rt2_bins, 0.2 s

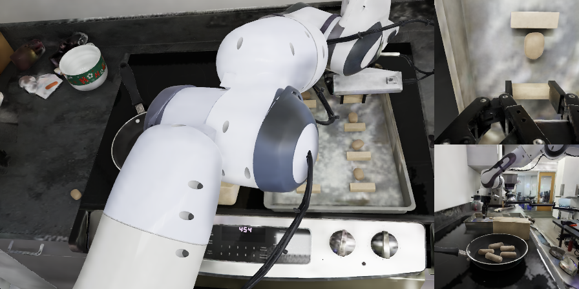R 732 -292 26, 9 1 -100, -5 100 0, 47. Camera -4 -208 872, 56 22 -80, 14 -98 -17

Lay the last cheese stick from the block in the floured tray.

0 128 128 128 128 128 128 82
